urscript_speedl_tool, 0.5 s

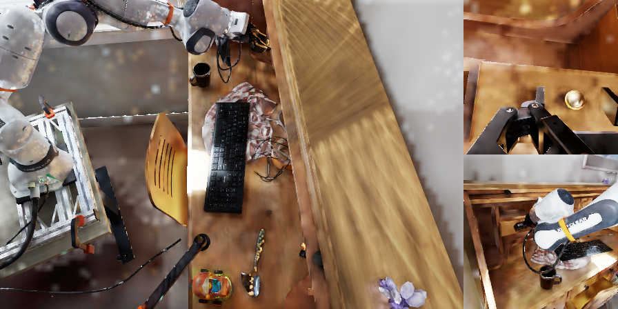R 125 825 898, 76 62 21, -27 0 96, 62. Camera 1015, -1 89 45, 100 1 0

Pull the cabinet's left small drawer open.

speedl(in_tool([0.002, -0.001, 0.001, 0.00, 0.01, 0.00]), a=5)
rq_move(230)
